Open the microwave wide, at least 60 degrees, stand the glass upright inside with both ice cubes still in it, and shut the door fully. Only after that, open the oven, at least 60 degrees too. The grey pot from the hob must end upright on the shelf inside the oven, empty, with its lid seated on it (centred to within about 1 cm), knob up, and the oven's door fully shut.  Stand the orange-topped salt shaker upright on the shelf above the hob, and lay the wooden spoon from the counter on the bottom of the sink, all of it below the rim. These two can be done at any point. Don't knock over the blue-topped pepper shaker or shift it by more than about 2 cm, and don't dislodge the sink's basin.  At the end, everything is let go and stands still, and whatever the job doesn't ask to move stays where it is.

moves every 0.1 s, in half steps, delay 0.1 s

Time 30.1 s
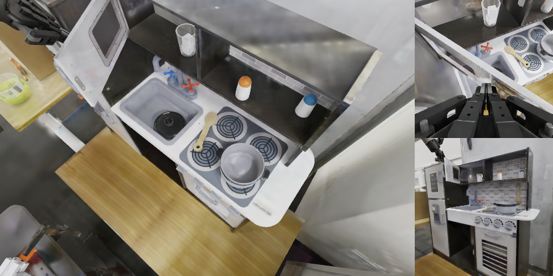C562 R433582351551582525545500411001

R658494494502460498499
R659494512502458498499
R658496526500458498499
R649496541500460498499
R639494549500462498499
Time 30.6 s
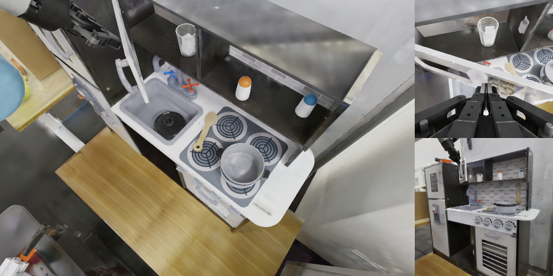C562 R456582351544582536563500422001

R615496549500468500499
R593496546502474500499
R570496538502480500499
R553498533502484500499
R540498526500488500499
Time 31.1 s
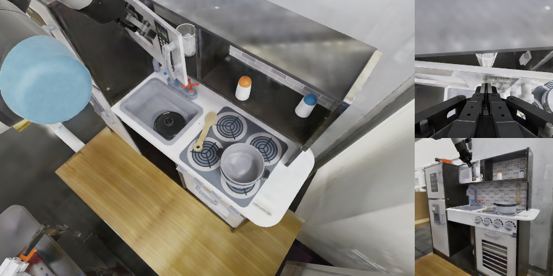C562 R472582358538582542574500433001

R530498522500490500499
R525498517500492500499
R521498516500494498499
R516498511
R511498506
